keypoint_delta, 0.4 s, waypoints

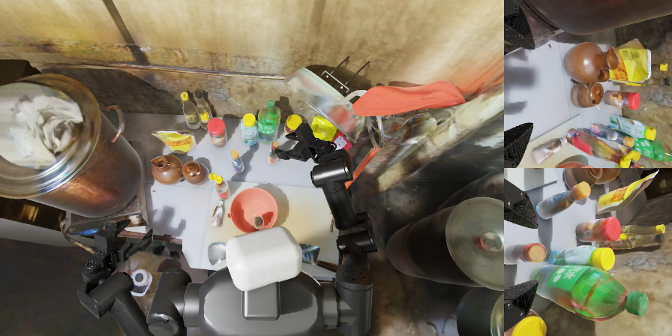R 103 1147 521, -59 65 48, 63 0 78, 70. L -435 1153 190, 32 59 74, 93 -6 -36, 92. Camera 1380, -1 94 34, 100 1 0

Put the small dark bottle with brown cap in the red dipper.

R481540512508502510495501492
